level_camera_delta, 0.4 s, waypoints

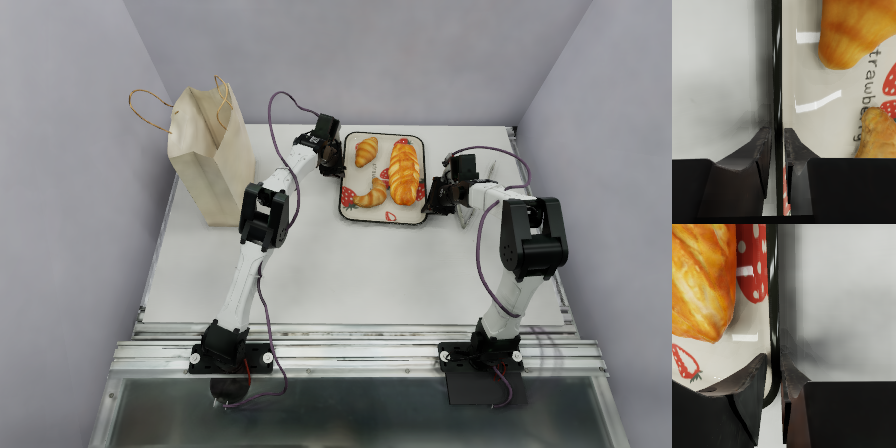R 284 941 594, -27 84 48, 94 34 -8, 12. L 27 930 719, 34 82 46, 93 -36 -6, 8. Camera 963, 1 87 50, 100 -1 0

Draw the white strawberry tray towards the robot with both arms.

R506491487502503500488 L498469506512498496492
